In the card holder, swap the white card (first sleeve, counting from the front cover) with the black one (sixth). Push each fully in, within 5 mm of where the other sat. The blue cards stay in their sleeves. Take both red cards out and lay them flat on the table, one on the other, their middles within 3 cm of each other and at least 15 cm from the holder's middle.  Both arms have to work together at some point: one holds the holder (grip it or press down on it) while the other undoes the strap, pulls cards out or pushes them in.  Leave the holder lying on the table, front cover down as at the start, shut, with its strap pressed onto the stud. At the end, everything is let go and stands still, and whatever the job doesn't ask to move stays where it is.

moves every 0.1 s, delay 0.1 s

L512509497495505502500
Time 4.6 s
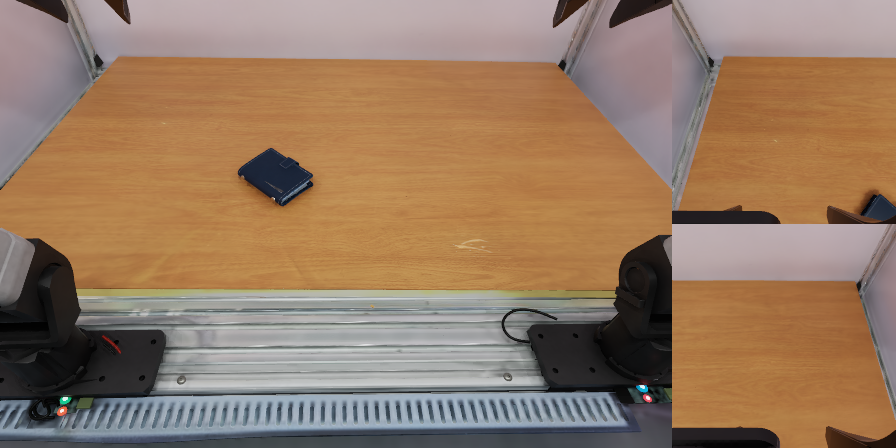C546 R583543387500567575600493506072 L426543386493567574600503506074

L523519493489510504495
L521519494490509504500
L522523495488511505494
L524527493486513507500
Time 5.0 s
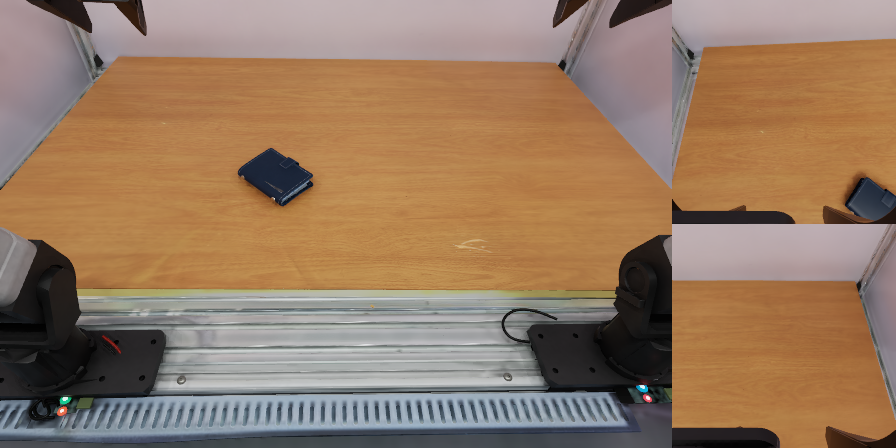C546 R583543387500567575600493506072 L433547384498572569600504498067

L520523494488511506500
L521524494488512507500
L523525493487513508500
L519521495489511507500
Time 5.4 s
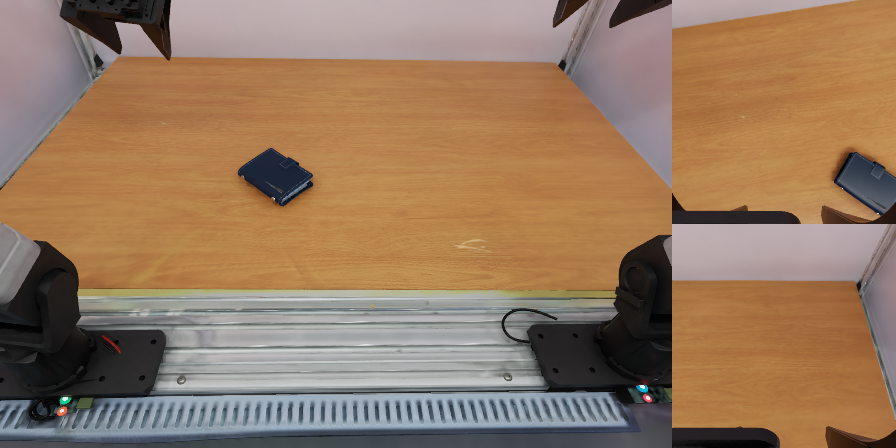C546 R583543387500566575600493506072 L441553382503580559599507486064

L520524494488512507492
L523525492486513508492
L520520494489512506500
L521523494488513506500
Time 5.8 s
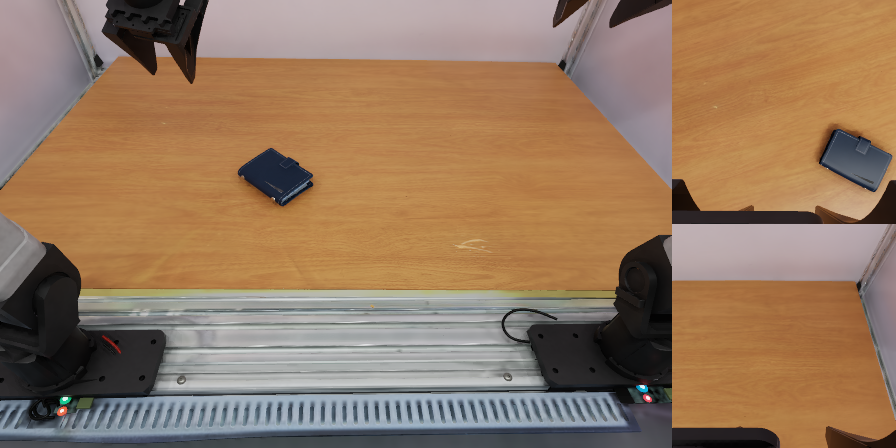C546 R583543387500566575600493506072 L449560379506588548596509472055

L523525492487514507495
L520521494489512506495
L523525492487513506495
L525525491486514506500
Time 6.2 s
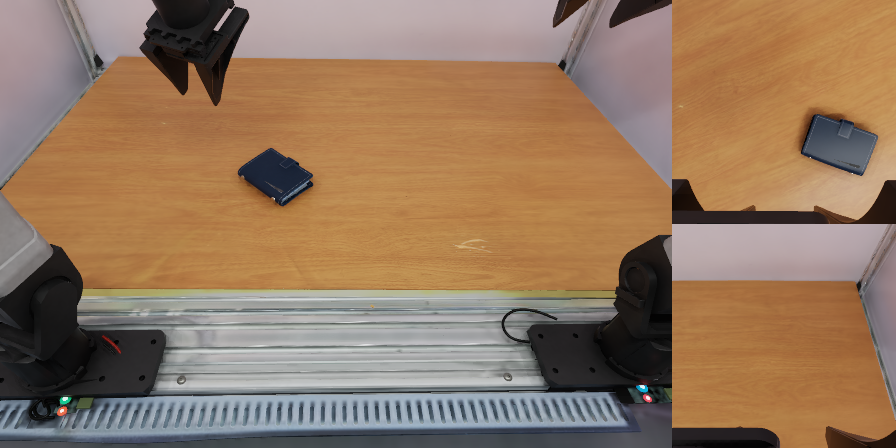C546 R583543387500566575600493506072 L457567377506593536591509460050

L521520494489512505500
L520522492488513505500
L519520492489512505500
L522521493489513504500
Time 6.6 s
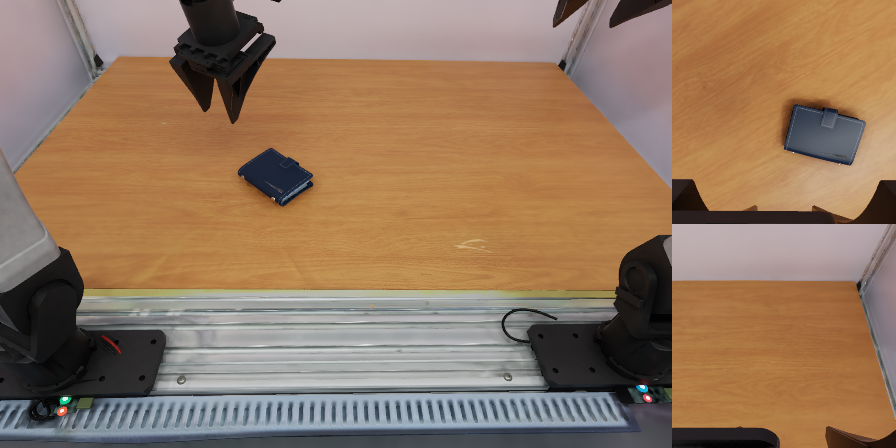C546 R583543387500566575600493506072 L464572375504597525586509450047

L516518492491510503500
L512516493491509503492
L511513494492508503492
L512514494492508502500
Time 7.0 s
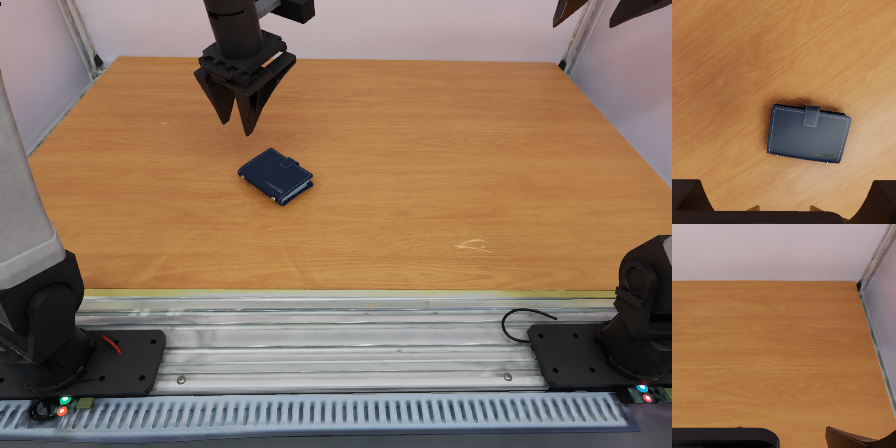C546 R583543387500566575600493506072 L469576374503598517581508443039

L511514493492508502500
L509513493493507502500
L509512494493507502500
L508512494493506502500
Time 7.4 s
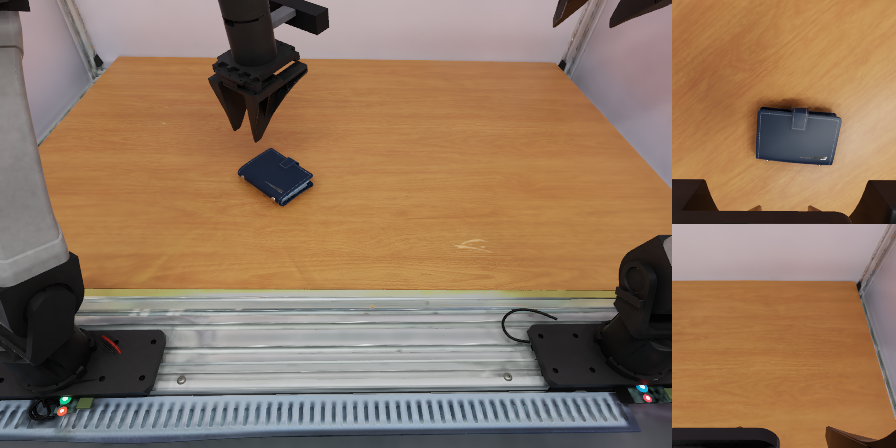C546 R583543387500566575600493506072 L472579373502599513579506438040

L508513494493506502500
L506511494494506502500
L504509494495505501500
L503507495496504501500
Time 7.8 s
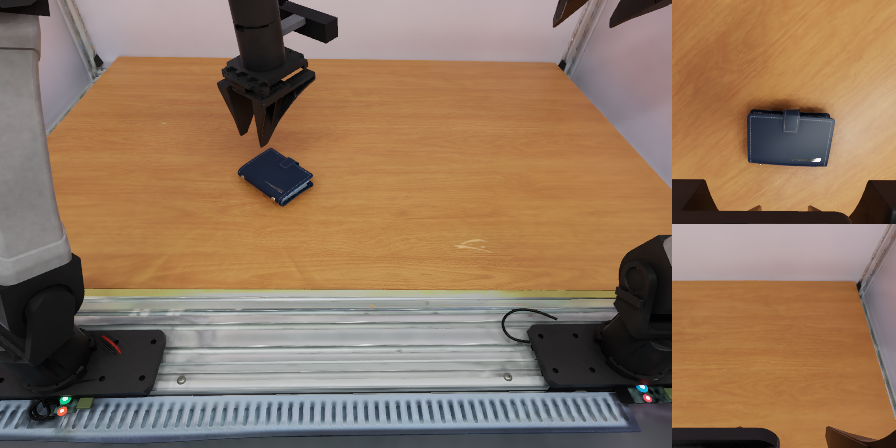C546 R583543387500566575600493506072 L474580373501600509577505436040

L502507496496503501500
L502507496496503501500
L501507495496503501500
L501507496497503501500
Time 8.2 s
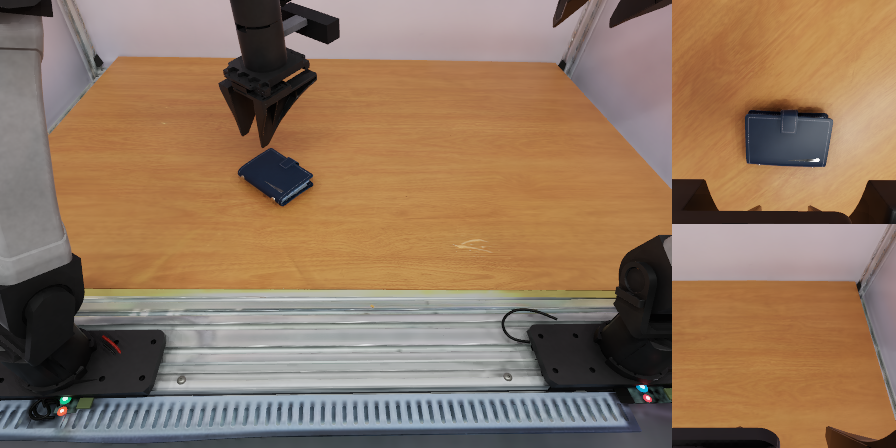C546 R583543387500566575600493506072 L474581373501600508576504435040

L501504497498502501500
L500503498
L499501499
L499500500
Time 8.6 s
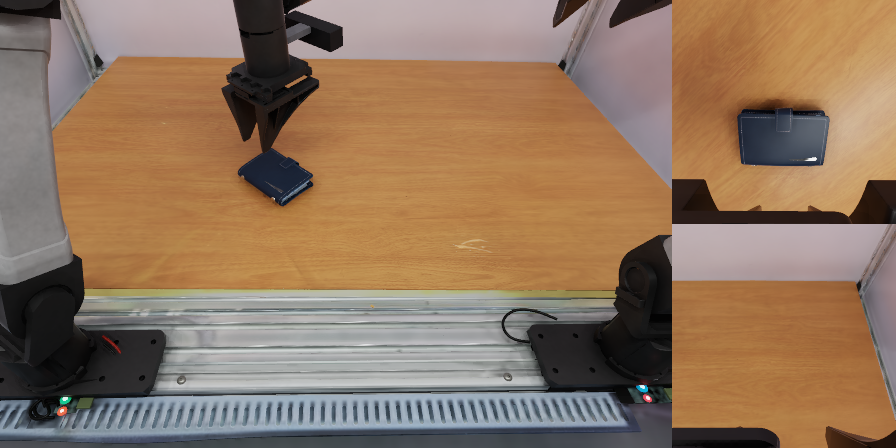C546 R583543387500566575600493506072 L474582372501600506575503433040

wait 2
L508507510
L517513519499501501500
L524519526
L525521526498501501500
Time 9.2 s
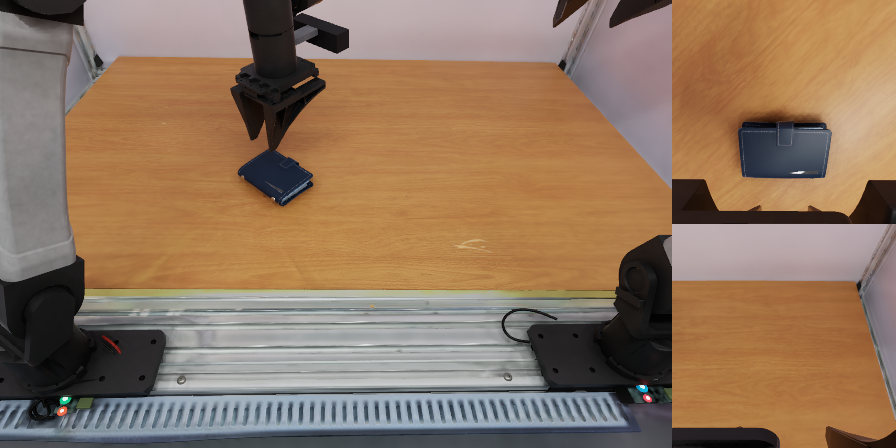C546 R583543387500566575600493506072 L478585376500600505574503433040

L525519526499501501500
L524517526499500501500
L517512518
L510514511
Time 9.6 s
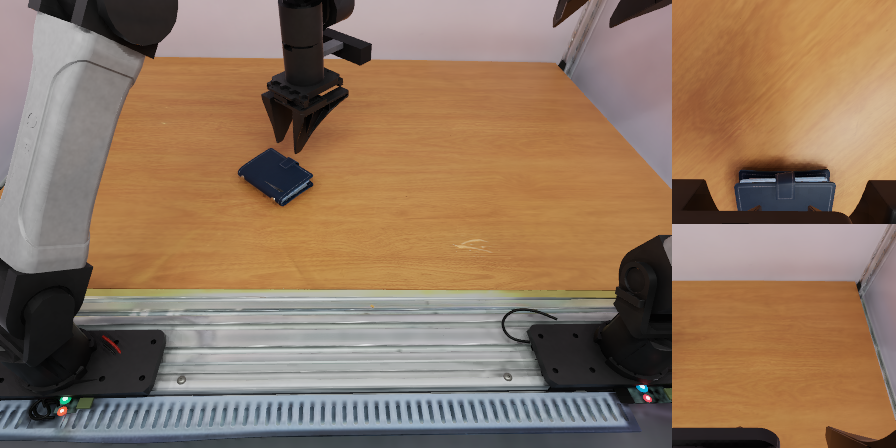C546 R583543387500566575600493506072 L486592385499600503573503431040

L506517506
L503513503
L503515502
L502516500
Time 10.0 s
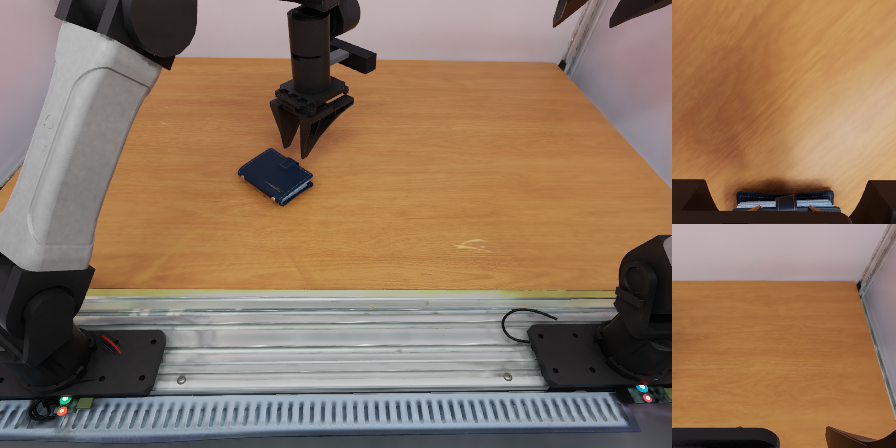C546 R583543387500566575600493506072 L487596387499600503572503431040

L500516498
L498518494
L498518495
L498518495
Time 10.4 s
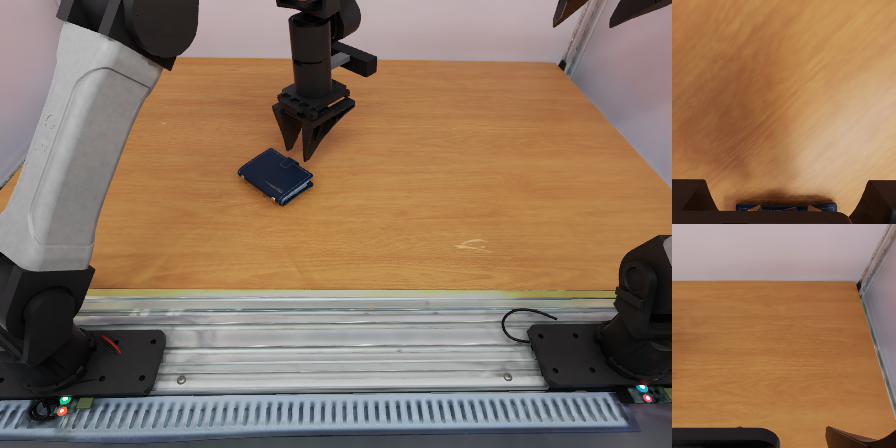C546 R583543387500566575600493506072 L488598388500600504572503431040

L498518495
L496515493
L494513491
L493511490
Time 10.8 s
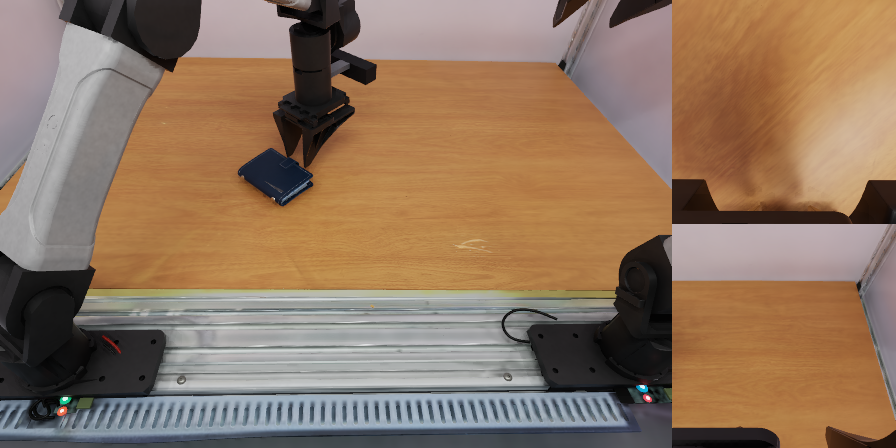C546 R583543387500566575600493506072 L488602387500600504572503431040

L495506493
L497501496
L499499499501499500495
L499498498501499500495
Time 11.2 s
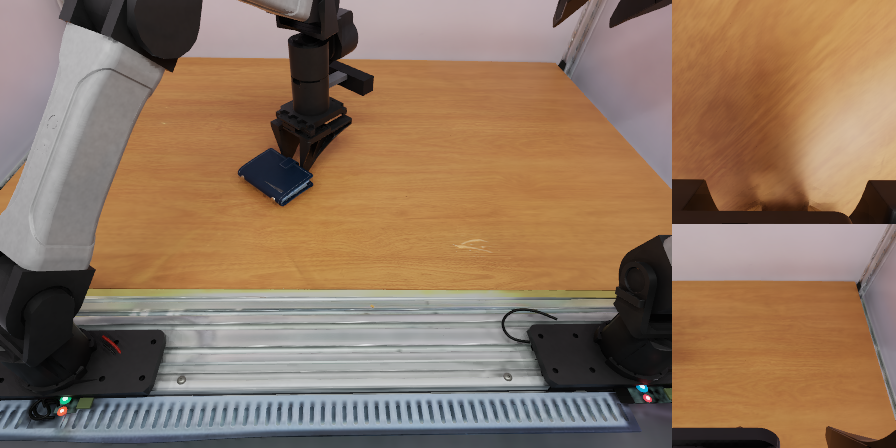C546 R583543387500566575600493506072 L487604386498600502572502431038

L499498499501499500494
L499498498
L499498499
L499496499
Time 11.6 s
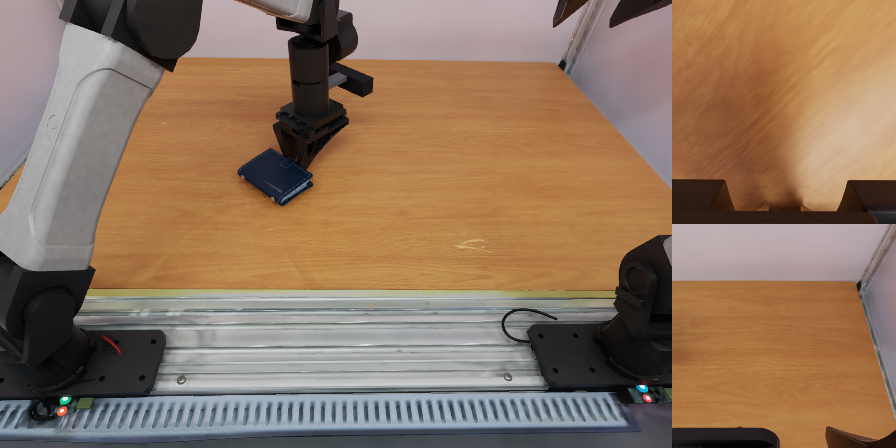C546 R583543387500566575600493506072 L487605385498600502572502431028

L499496499
L499497499
L499497500501499500495
L500497501501500500495
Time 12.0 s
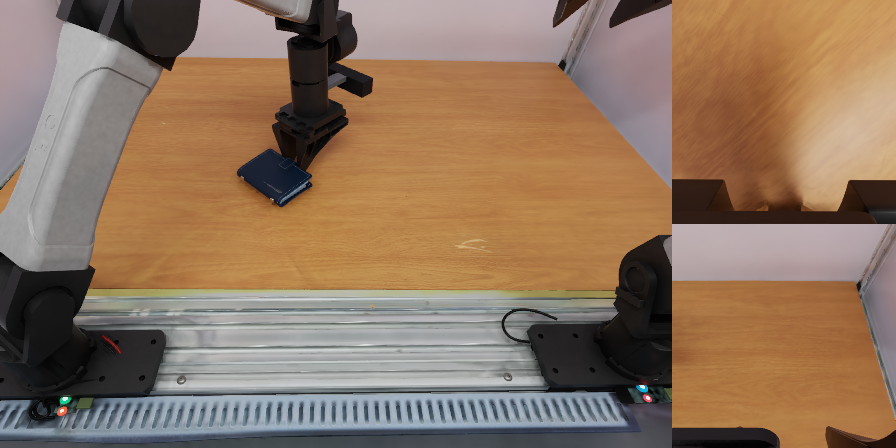C546 R583543387500566575600493506072 L486605385498600502573502431028

L501497501501500499492
L501497501
L501497501
L501498502
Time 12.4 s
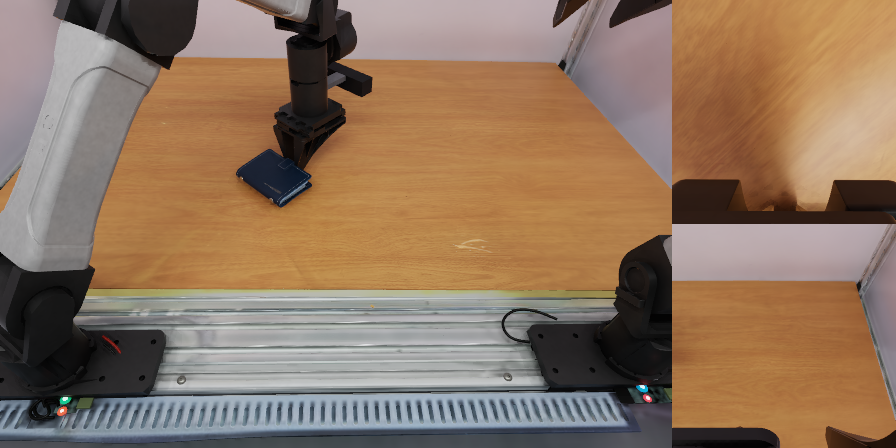C546 R583543387500566575600493506072 L486604385498600502573502431019

L501499502
L501499502
L501499502501500500495
L500499502501500500495
L501499501501500500495
L501499501501500500505
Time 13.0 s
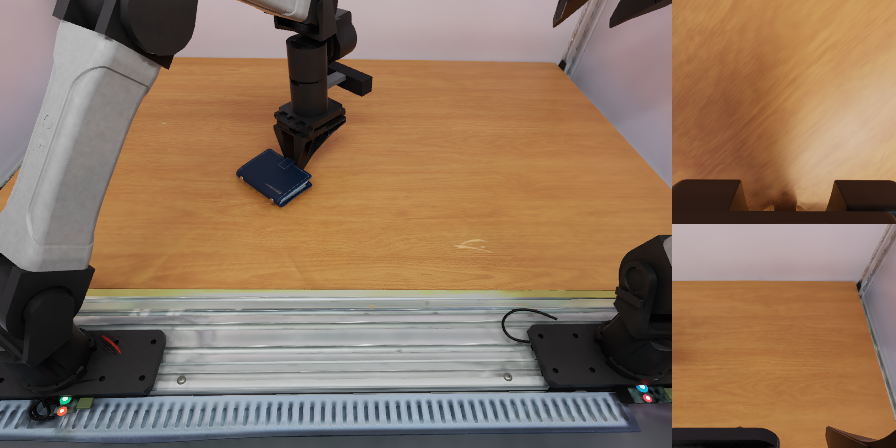C546 R583543387500566575600493506072 L486604385498600502573503431018

hold
hold
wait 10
L499496500505500495500
L499492499510500489500
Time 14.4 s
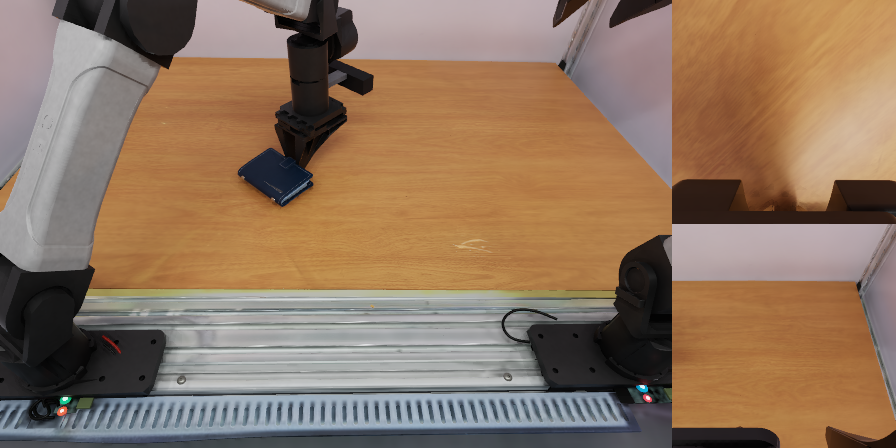C546 R583543387500566575600493506072 L487604385500600504573503431018

L498488498513500486500
L498489498513500485500
L496492495510501487500
L493493494508501488500
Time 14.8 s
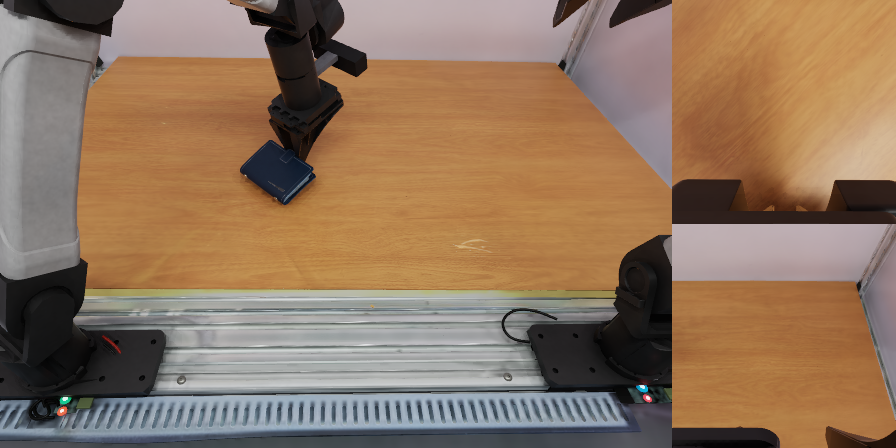C546 R583543387500566575600493506072 L488598385515596523573505432018

L493494494508501489500
L494492495508501489500
L494492495508501489500
L494492496508501488500
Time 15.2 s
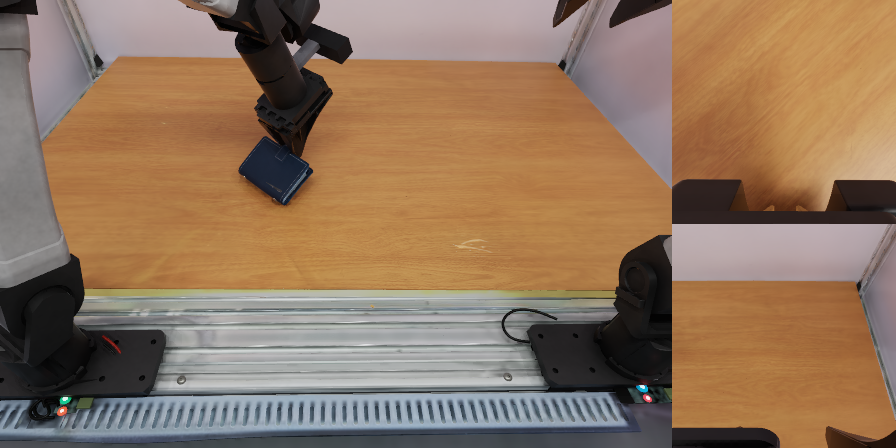C546 R583543387500566575600493506072 L486594384527589536574505433018

L493492495509502488500
L492492493508502489500
L493492492508502489500
L493492493509502489500
